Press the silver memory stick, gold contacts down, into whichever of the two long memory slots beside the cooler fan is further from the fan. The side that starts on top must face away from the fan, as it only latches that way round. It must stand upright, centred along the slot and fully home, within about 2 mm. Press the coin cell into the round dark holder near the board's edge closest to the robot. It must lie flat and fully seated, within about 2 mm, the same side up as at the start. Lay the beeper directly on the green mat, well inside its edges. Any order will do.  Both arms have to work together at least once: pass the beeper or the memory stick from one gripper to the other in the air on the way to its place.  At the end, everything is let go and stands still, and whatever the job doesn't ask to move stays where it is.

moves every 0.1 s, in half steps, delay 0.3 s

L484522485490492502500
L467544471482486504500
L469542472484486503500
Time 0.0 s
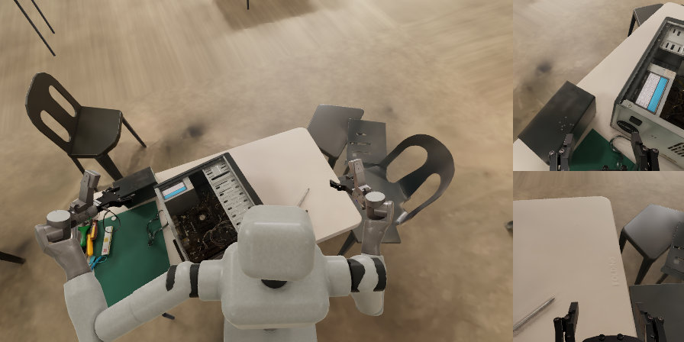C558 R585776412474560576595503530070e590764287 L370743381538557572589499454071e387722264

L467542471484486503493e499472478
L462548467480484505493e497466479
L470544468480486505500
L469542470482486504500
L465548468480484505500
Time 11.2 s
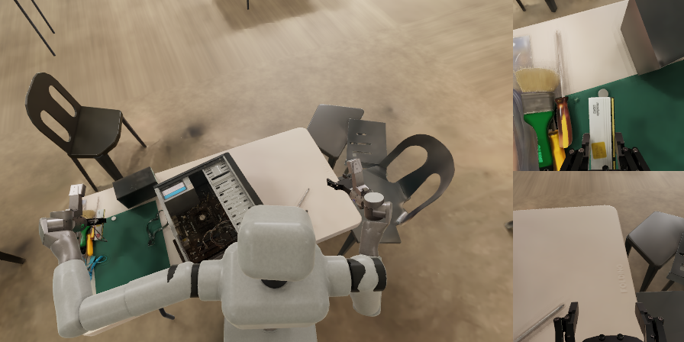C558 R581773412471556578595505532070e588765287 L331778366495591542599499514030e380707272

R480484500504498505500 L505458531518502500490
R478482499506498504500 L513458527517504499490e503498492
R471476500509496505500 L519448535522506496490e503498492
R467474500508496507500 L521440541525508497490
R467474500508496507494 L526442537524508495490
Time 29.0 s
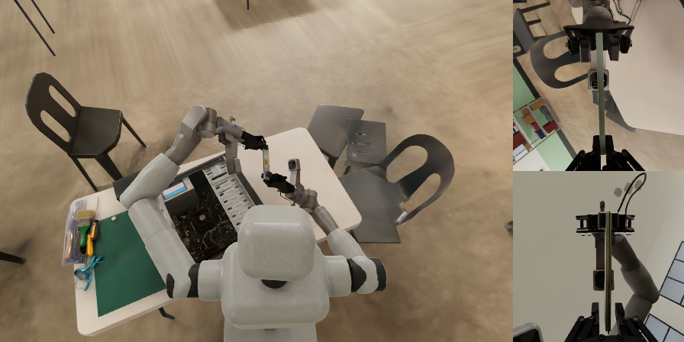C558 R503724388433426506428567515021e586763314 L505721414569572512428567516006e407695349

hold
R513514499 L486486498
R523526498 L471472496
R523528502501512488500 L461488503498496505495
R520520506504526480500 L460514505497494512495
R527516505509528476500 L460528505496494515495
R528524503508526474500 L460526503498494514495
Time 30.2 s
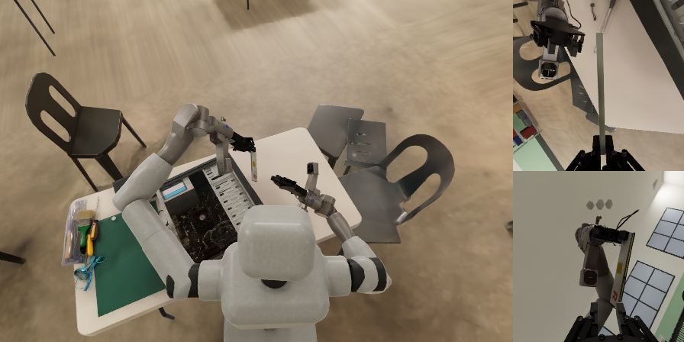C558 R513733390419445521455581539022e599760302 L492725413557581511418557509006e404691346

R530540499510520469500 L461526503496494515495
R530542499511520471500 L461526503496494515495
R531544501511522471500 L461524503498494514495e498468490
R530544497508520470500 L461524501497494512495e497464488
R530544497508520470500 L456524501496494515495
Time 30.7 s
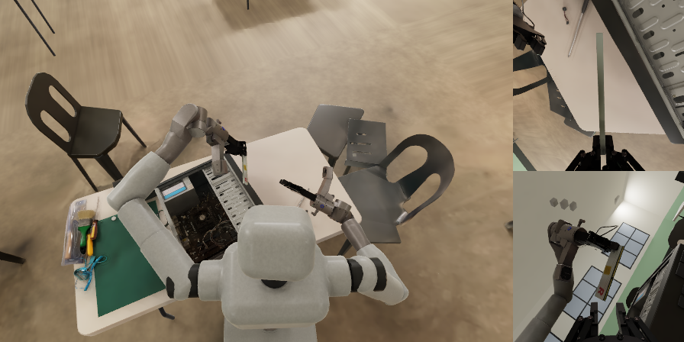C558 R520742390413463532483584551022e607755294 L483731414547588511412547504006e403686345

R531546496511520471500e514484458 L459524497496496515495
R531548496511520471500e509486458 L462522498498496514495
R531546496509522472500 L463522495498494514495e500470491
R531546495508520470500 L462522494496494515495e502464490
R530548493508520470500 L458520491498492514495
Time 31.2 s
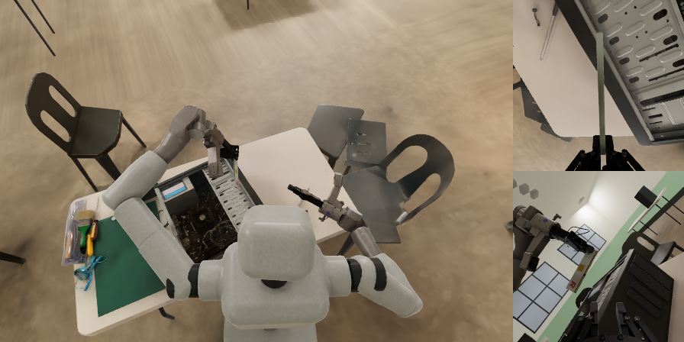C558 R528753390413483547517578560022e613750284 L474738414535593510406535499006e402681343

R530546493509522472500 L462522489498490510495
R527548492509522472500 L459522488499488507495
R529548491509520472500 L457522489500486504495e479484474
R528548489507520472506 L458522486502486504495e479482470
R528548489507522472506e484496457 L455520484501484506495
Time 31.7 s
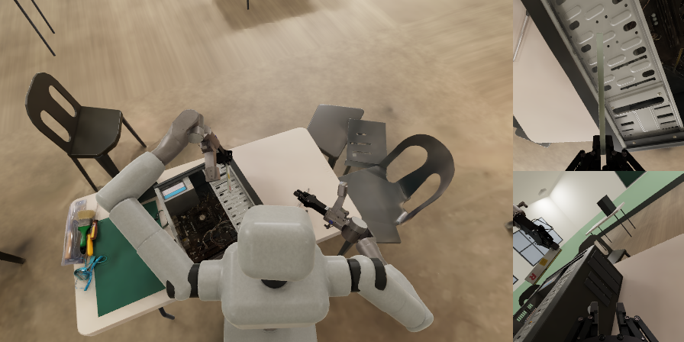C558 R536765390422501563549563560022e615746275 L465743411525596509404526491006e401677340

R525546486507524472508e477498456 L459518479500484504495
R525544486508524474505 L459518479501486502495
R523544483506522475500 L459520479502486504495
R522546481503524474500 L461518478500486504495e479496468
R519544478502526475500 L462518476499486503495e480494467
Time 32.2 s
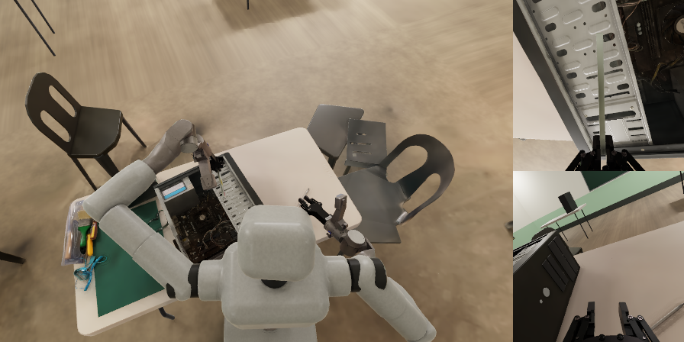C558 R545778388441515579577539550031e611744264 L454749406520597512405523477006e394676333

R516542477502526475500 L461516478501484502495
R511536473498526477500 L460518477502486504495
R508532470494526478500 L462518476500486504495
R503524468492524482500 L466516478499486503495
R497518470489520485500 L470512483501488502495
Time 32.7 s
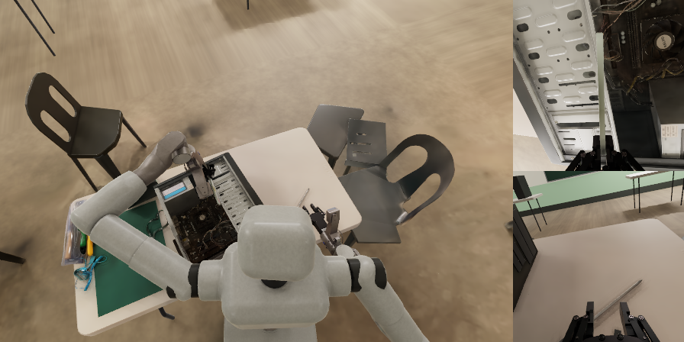C558 R551789384467524591594515530032e605744256 L445754400516598515409520465006e389677325

R495510476490516489500 L475510485502492504495
R496504486496508495500 L485506492e497490488
R494502487495506498500 L487504495501496502495e499488489
R498500486491508495500e477500484 L486504493501494502495
R493498485492508497500 L488506493
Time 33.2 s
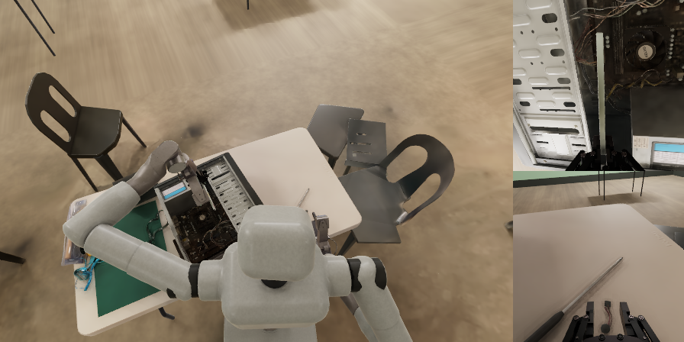C558 R552793378485534593599504514032e597744250 L439757396513598516412518457006e385680319

R494498487492508497500 L487506495500496500495
R494500487492506497500 L487504495
R495496489495506498500 L489504494501496502495
R495498489494506496500 L487504495
R497498493 L490502498
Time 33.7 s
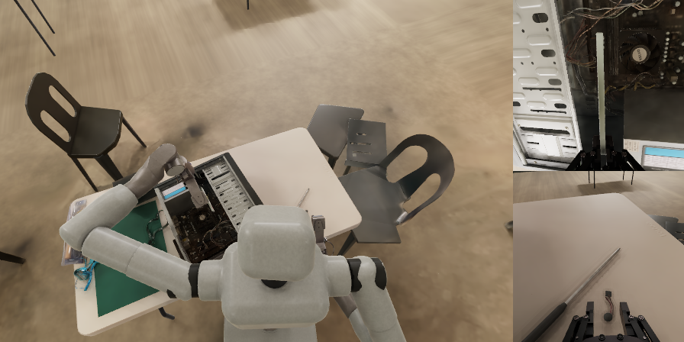C558 R551794375492541591600501508032e593744247 L437758394512598516413518454006e384679317

R496498497 L494502501
hold
hold
hold
hold
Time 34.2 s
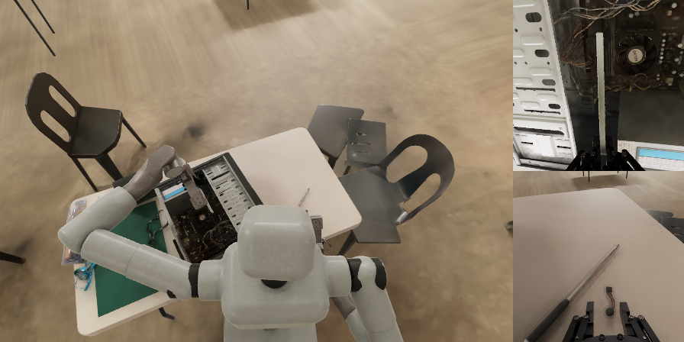C558 R550793373496544590600500505032e591744246 L435759394511598517414518452006e384680316

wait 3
L503528501499498503495
L503558501497496504495
L505562496
L505562496495500504495
L504568500496498506495
L504560498e505526524
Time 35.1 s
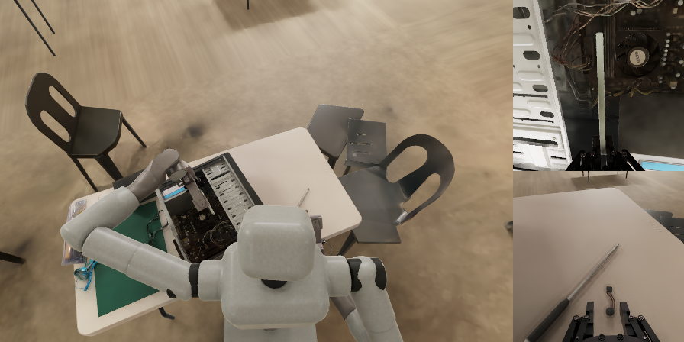C558 R550793373496544590600500505032e591744246 L435766394510598517414517451006e384681318

L505558496493500503495e508530527
L508558498489500501495
L508544498492500502495
L508534494487500501495
L511532490483500501495
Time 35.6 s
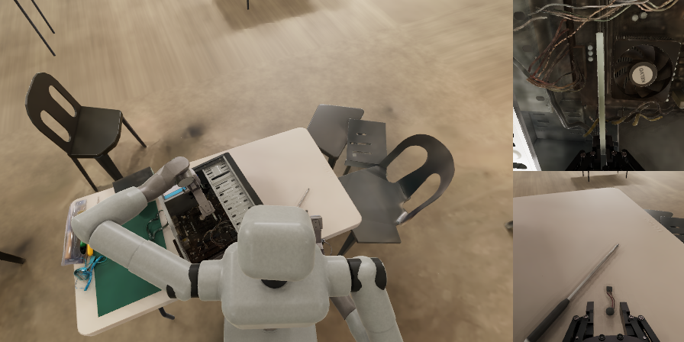C558 R550793373496544590600500505032e591744246 L436781394506599513414512450006e386685324

L507530492486502502495
L506520495491502500495
L507514492493500499495
L508510489
L508508489496500500495
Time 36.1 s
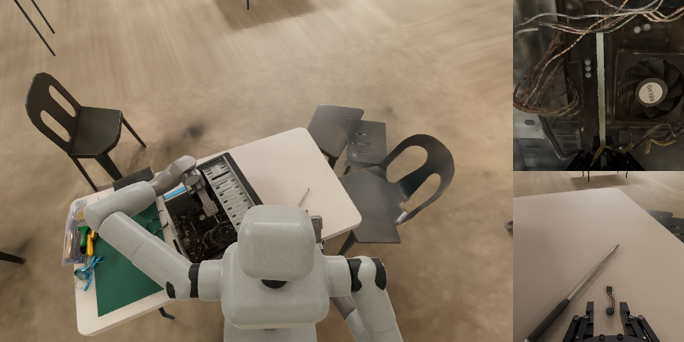C558 R550793373496544590600500505032e591744246 L438789393505600502414505450006e391686332

L508508489
L508508489496500500495
L507508488
L508508489496500500495
L506506493
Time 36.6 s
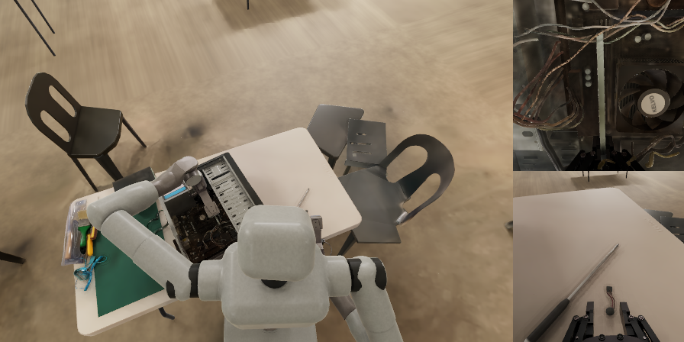C558 R550793373496544590600500505032e591744246 L440791390506600498414504450006e392687333

L503502496
hold
hold
hold
R504506503 L503504496
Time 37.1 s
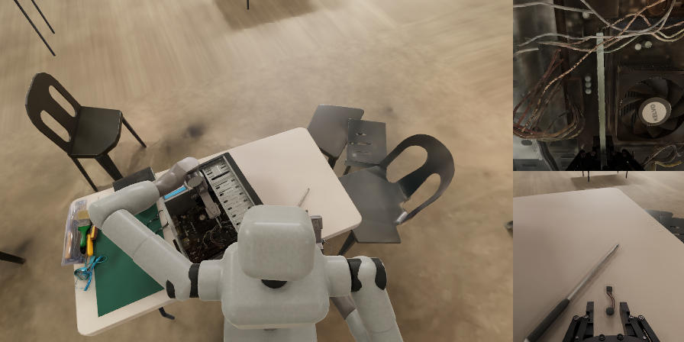C558 R550793373496544590600500505032e591744246 L441792389506600497414503450006e392688334

R506512508500502500500 L504508498497500504495
R506514513 L504510498
R506512513501504502500 L504510498497502504495
R506512513 L502514499
R506512513501504502500 L502516499
R506512513 L500514500
R505510511 L500514500
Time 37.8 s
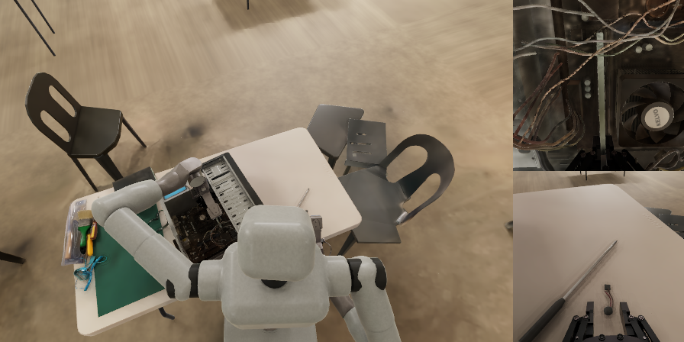C558 R551797374497544590600500503032e590746247 L441794389503600495413500450006e394688336

R504506509 L500512500
R502506508 L499512498
R500506509 L502512499
R501508511 L502512499
R500504509 L502512499
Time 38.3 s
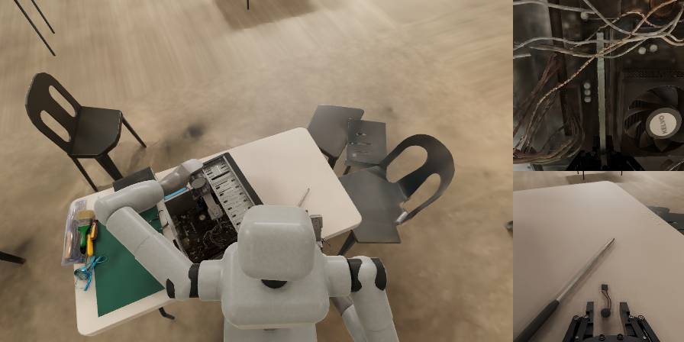C558 R552800376498544590600500502032e588748248 L441797389503600495413500450006e395689337

R500500500 L500500500
R500500500
hold
hold
R500500504500500500495 L500502500500500500514
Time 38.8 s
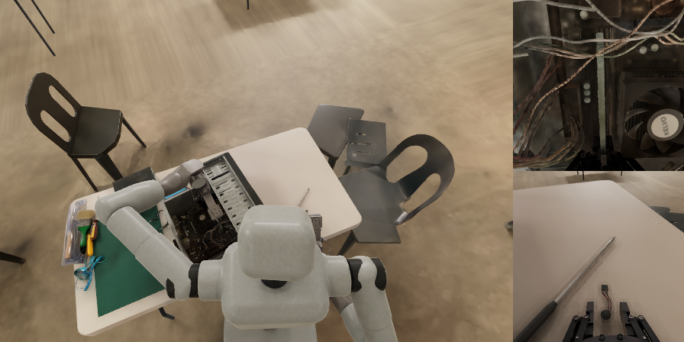C558 R552801377498544590600500502032e588749249 L441798389503600495413500450006e395689338

R499502507502500499495 L500502500500500500506
R498504505
R499506503
R499506503
R498506501
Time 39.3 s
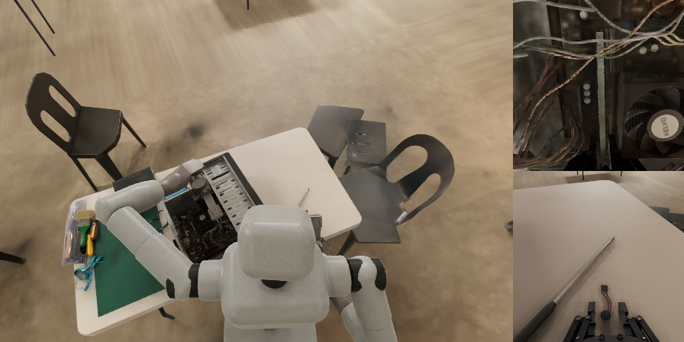C558 R552802378499544590600500502027e588749250 L441798389503600495413500450012e395689338

R500506500
R499504498
R499504498
R499504498
R499504498
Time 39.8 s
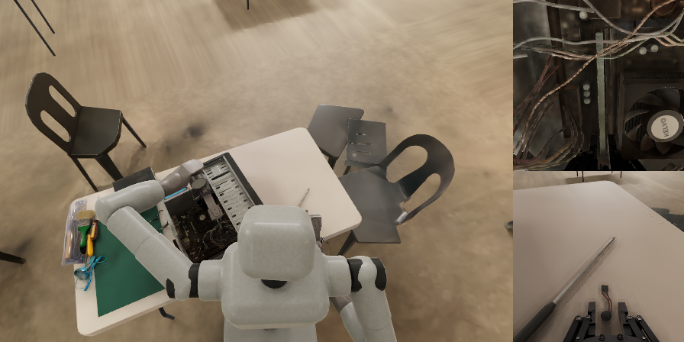C558 R552802378499543590600500501027e587750250 L441798389503600494413500450012e395689338

R499504498
R500500500
hold
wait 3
R499500498500500500493
R500500496500500500493
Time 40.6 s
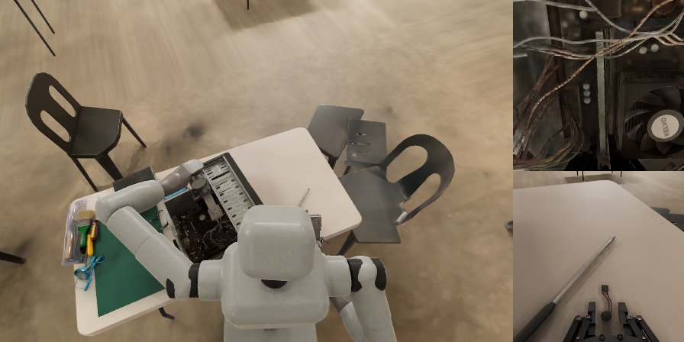C558 R552802378499543590600500501027e587750250 L441798389503600495413500450012e395689338

R500502500502500499488
R500502500502500499491
R500500500500500500495
hold
hold
hold
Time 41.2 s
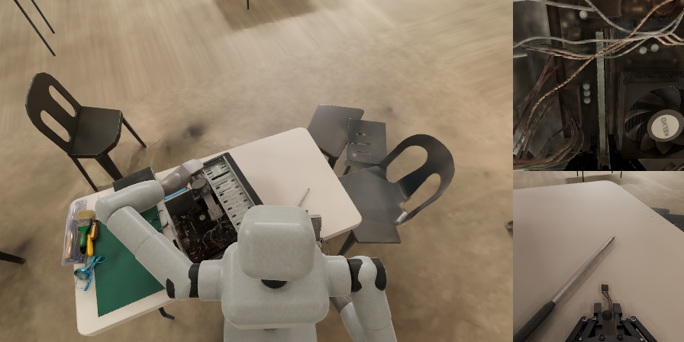C558 R552803378499543590600500502014e587750250 L441798389503600495413500450012e395689338

R499502503500500500487
R499502507500500500487
R500502504500500500490
R501502502500500500490
R500502500500500500490
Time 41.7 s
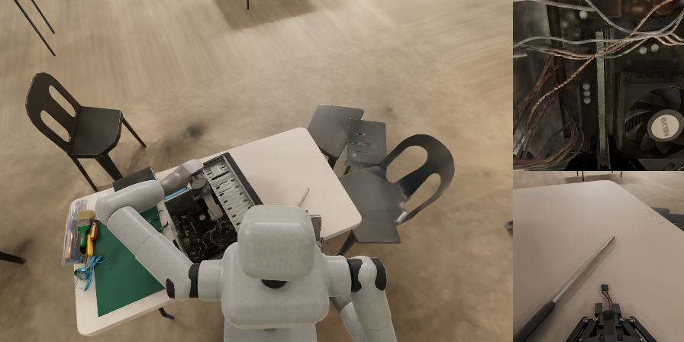C558 R552803378499543590600500502012e587750250 L441798389503600495413500450012e395689338

hold
hold
hold
hold
R500500500
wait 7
R495474504 L499484503
R491448509500498500490 L495466504498500496500
R474440530504488500490 L497458504501500493500
R461450545505482497490 L494462505503498492500
R456454553505480497490 L496464502503500492500
R471464538506486499490 L498476501
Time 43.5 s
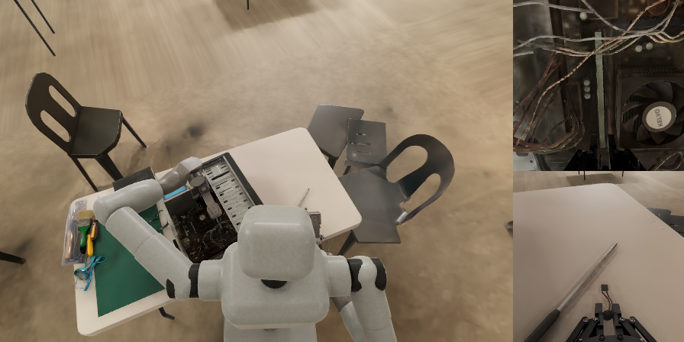C558 R550798380497544590600499504012e588751251 L441794389504600494413501451012e394688336

R465454543510480498490 L497462499505498487500
R445442552509470496490 L496444497508496479500
R448428553513468494490 L495446503508488479500
R454428543515470495490 L501460502504484480500
R470448530512480497490 L501474502502488486500
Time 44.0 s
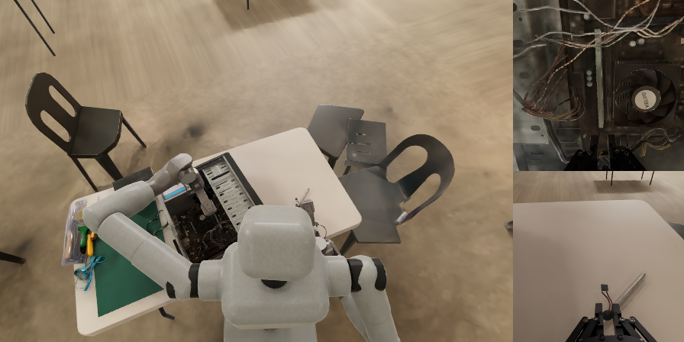C558 R540790390481543588597496523012e592755261 L439785390513599498414510450012e390686330

R469446523514478496490 L503470501501488484500
R456438520515468495490 L507462501501484479500
R456428520519466493490 L506454504502482477500
R458428515521468493490e527496549 L506452504501482478500
R455430508518468492490e523494549 L508450503501480478500
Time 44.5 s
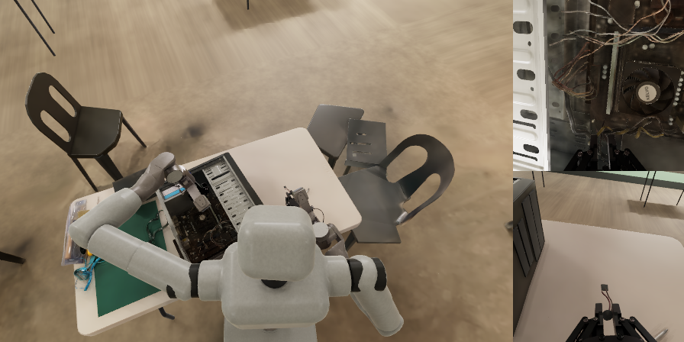C558 R529777398460536585588489546012e599757274 L439776390528596503423525441012e384687320

R456430505518468492490 L510448502499480478500e485516463
R452430500520468491490 L513446499499482478500
R447434496519468489490 L515448500499482478500
R438436489517466490490 L516448497495482480500
R433436489516466488490 L517444499495482480500
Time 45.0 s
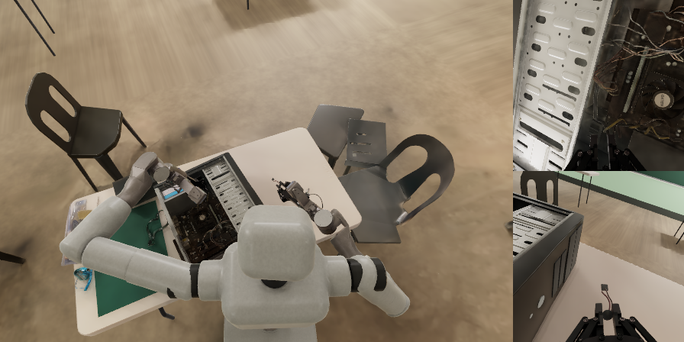C558 R517762399438528573569476568012e606756288 L442764391545589510441538429012e380689311

R433446489515470489490 L514450498496484482512
R436452490511476490490 L512458497497486484512
R439462488509478491490 L512464497496488486509
R437464488507480492490 L512468497494490487500
R433470489505480491490 L512470497494490487500
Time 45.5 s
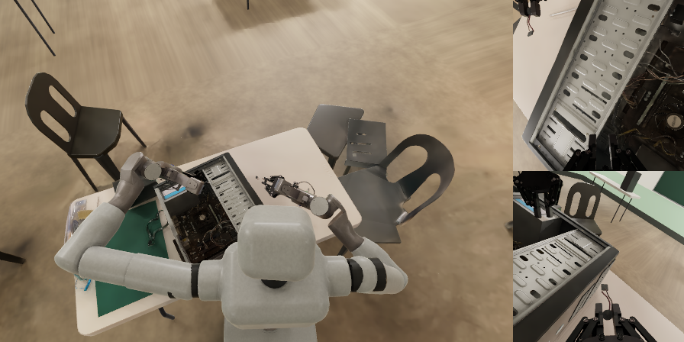C558 R501750396422529556544462581012e607754305 L446751391558580515460544419019e379691305

R426468488503480492490 L511470495496488486500
R454476495505488496490e468502541 L506480495498492492500
R453480493503490496490 L505482496496492491500
R439490491497488495490 L507478497494490487500
R429484489498484496490 L506480495494490487500
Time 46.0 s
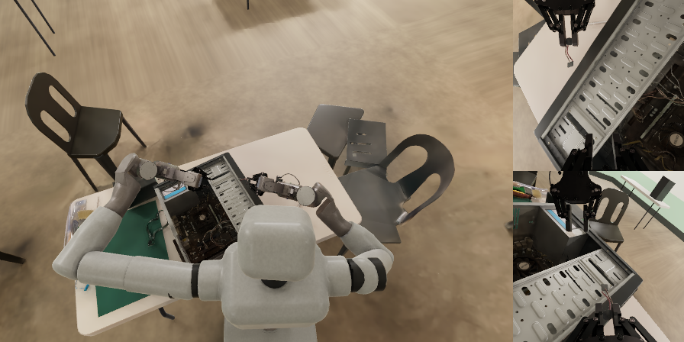C558 R484744393416534542526456586011e599754322 L448744391565574518474544414024e378692301

R451486494501490497490 L505486496497494493500
R461490496501494497490 L503490496497494493500
R462494494498494496490 L503490496497494493500
R463492495496494497490 L501492497497494493500
R471492498499494498490 L503492496497496495500
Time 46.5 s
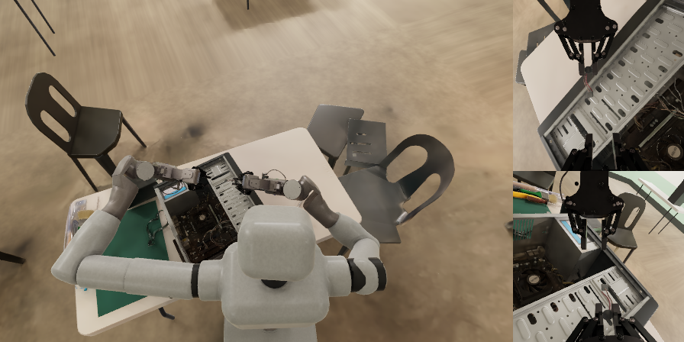C558 R472743391414539534517458589011e590753330 L449740390569570519483541411024e377693299

R477494498 L503494496497498495500
R480494496500496500490 L503494496497498495500
R483494497
R486494498 L499498498498498496500
R486496498500498500490
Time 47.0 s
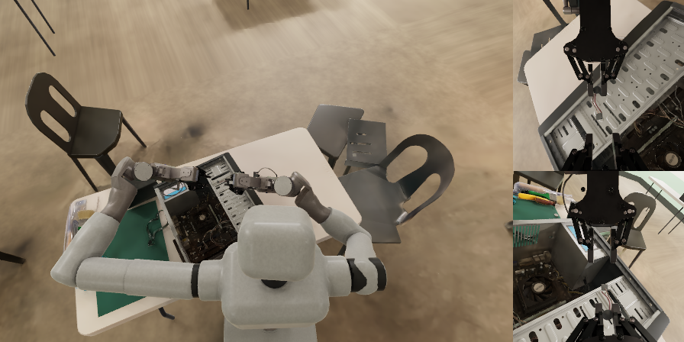C558 R465743391414542530512460591011e585752336 L450739390571567520488540409024e377694297

R487496500 L499498498498496496500
R486494498500496500490 L501498497
R490494498 L503498496
R495494498
R498494496
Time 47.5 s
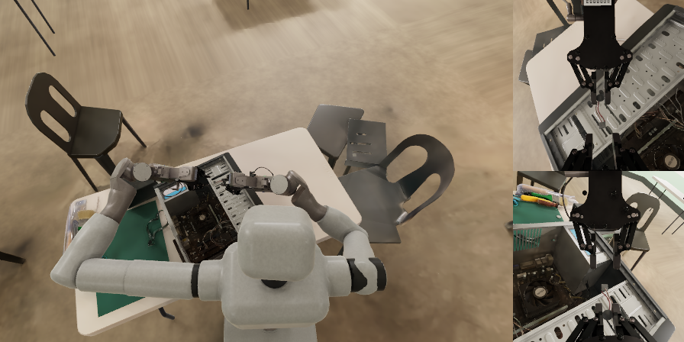C558 R462743390414543528510461592011e582751337 L449738389572566521491539408024e377694297

R498494496
R498494496
R498494496
R499496498
hold
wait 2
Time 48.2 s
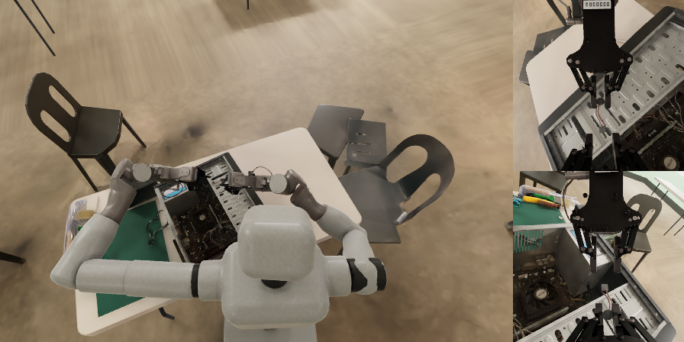C558 R461743390414543527509461592011e581751338 L450738389572566521491539408024e377694296

L511510504
L519518507
L521522503
L516518501
L512516501
L507512501
L507510501
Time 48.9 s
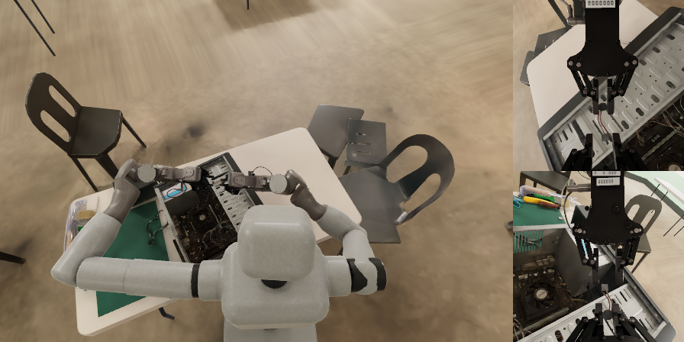C558 R461743390414542527509461592011e581751338 L453741390573565522492539408024e377694298

L507510501
L507512501
L510512502
L509512500
L504508500499500503477
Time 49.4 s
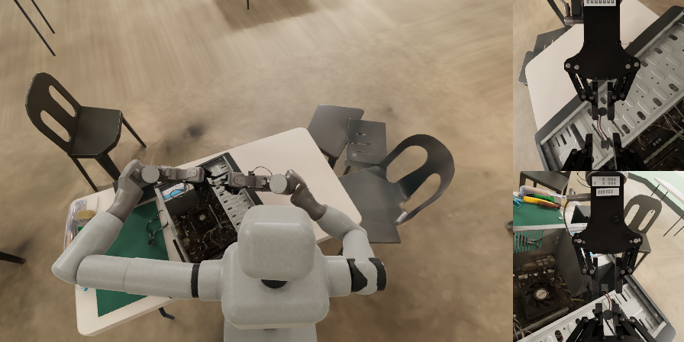C558 R461743390414542527509461592011e581751338 L455743391573565522492539408024e377693299

L500506500499500503477
L500502500501502502488
L500502500500502500491
L500502500500502500491
L500502500501500502491
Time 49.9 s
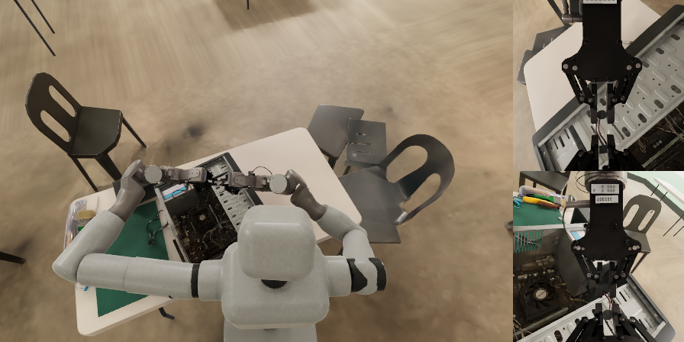C558 R461742390414542527510461592012e581751338 L456744391572565522493539408010e378693300

hold
hold
hold
hold
R500498500500500500518
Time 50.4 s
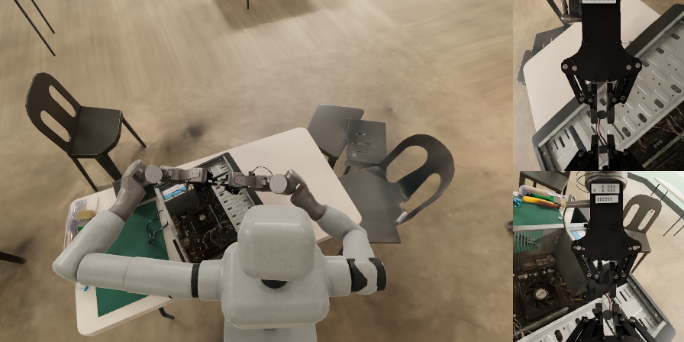C558 R461743390414542527510461592012e581751338 L456744391572566522492539408010e378693301

R500498500500500500518
R498498501500500500514
hold
hold
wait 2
R522490494 L492494497
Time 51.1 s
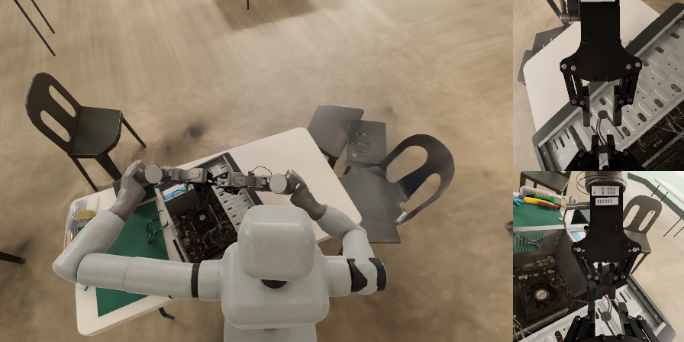C558 R461742390413542527509461592028e582751338 L456744391572566522492539408009e378693300

R544480486 L487488495
R559472486 L461488492500492496492
R561472485 L438492489500486491492
R564472486 L428498487501482488492
R540484492 L455498492501488493492
R539490499497504499505 L455500492501488493492
R547490498495504498505 L440498490503486492492
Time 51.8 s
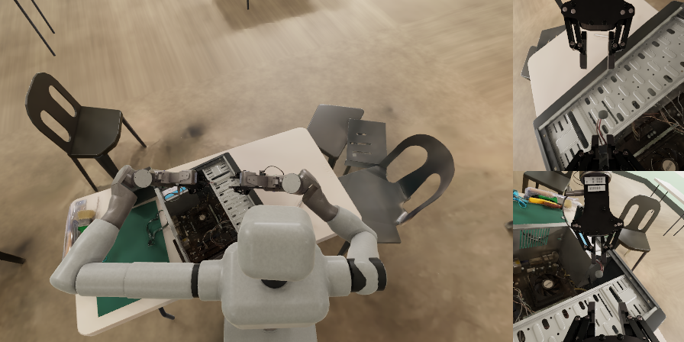C558 R472737387413543526509462592028e590750336 L447743389573563526499539408009e377696292

R555486501496504500500 L424498489500482491492
R534492502 L451496494499488494492
R533494504495504498505 L453492498501488493492
R543492502493504499505 L440492495502484490492
R552488507495506498500 L424494493501480488492e506496462
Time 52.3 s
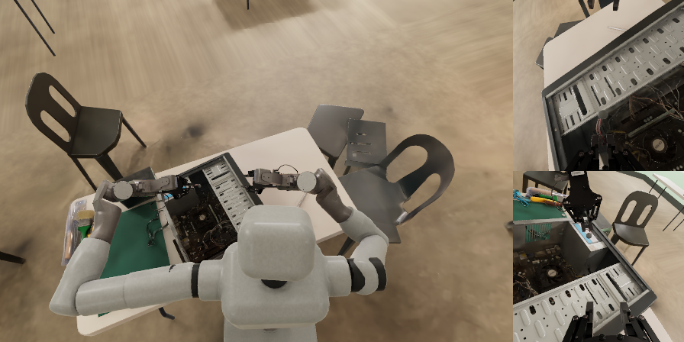C558 R484733386414544527511464593033e598748332 L433743386573558535513539409009e378701280

R535496504 L454496495501488493492e503486479
R533494504496502500505 L451504494497488495492
R543492502493502499505 L437500492498486490492
R553490509493506499500 L421500492498480490492
R534494506 L452502496499488494492
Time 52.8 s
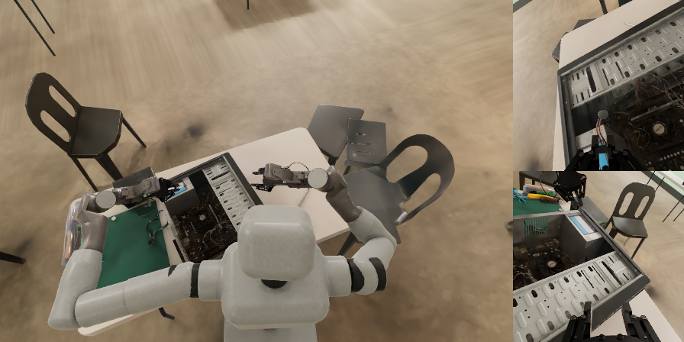C558 R493732387416546528514469594038e603746330 L420742385573553544526539411009e379702273

R533496504496504500505 L453506493497488495492
R543494502493504499505 L439510491494484492492
R552492507495504498500 L426512488494480492492e501480488
R534494506 L453508493497488495492e500476496
R536496507495504498505 L454518491494488496492
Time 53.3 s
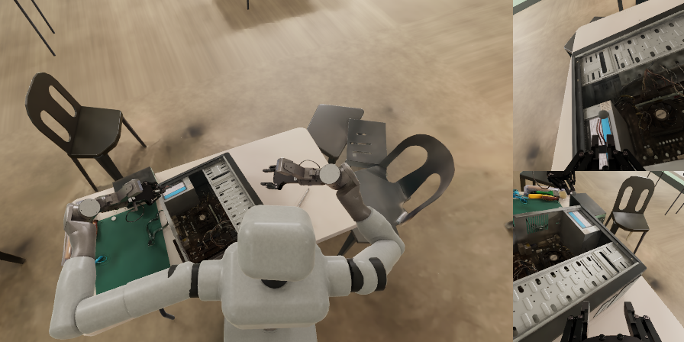C558 R503730388417548527517475595044e608744327 L405742383570549552539535415009e380702269

R544494504493504499505 L442524489490482493492
R553492509493506499500 L432528486490480493492
R534496506496504500500 L457518489494488496492
R513500505 L461524487492488497492e500482500
L452536483488484497492e500478500
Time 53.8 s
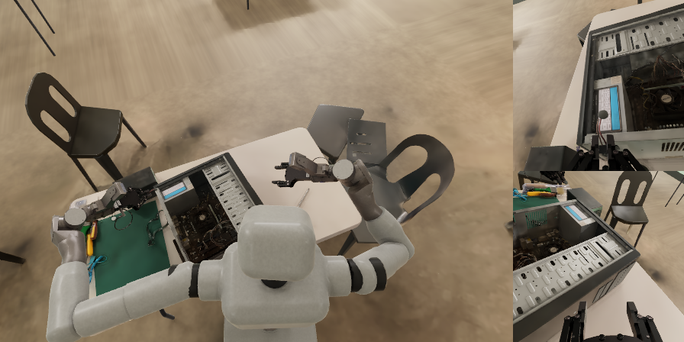C558 R514728389418550527519479596050e614741324 L390746381565548559553528420009e380699268

Re511488499 L442548479483480497492
Re513486499 L464528488490488498492
L469532486491488500492
L463546482487484500492
L454558473482482500492
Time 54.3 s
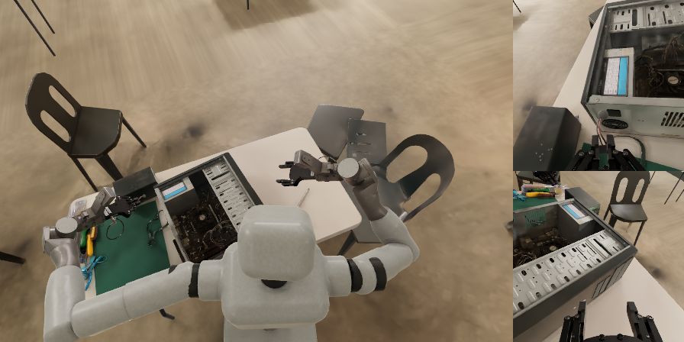C558 R517727390418550528520481596050e616739322 L378754377558552563564519425009e381697267

L470538483489490501492e499484507
L475540483489490501492e497482508
L471552480486486502492
L466562474483484501492
L480540481487490501492
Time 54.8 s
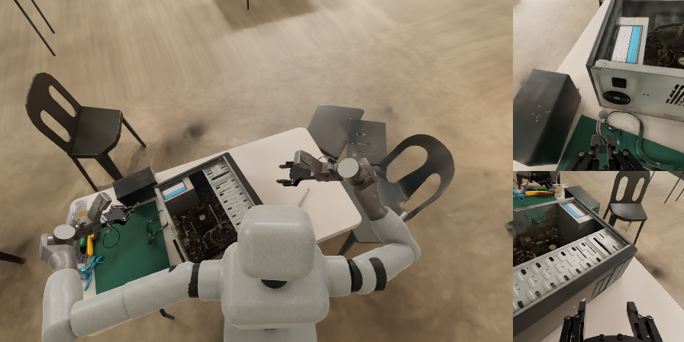C558 R517728390418551528520481596050e617738322 L369765372550560563573511432009e381695267

L481542482487490501492
L476554478486488504492
L474566472482486504492
Re509490500 L484542481487490501492
Re509490500 L487542482488492503492
